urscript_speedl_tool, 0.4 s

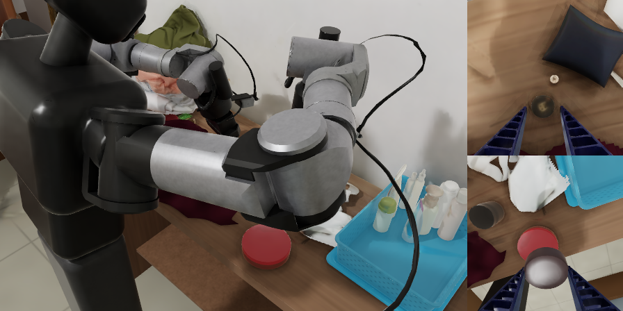R 134 609 627, -1 100 0, 45 1 -90, 53. L -8 775 982, 29 94 18, 54 0 -84, 44. Camera 790, 0 64 77, 100 0 0

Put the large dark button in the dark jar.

speedl(in_tool([0.000, 0.000, 0.000, 0.00, 0.00, 0.00]), a=5) # right
rq_move(224) # right
speedl(in_tool([-0.003, 0.000, 0.009, 0.00, 0.00, 0.00]), a=5) # left
rq_move(148) # left
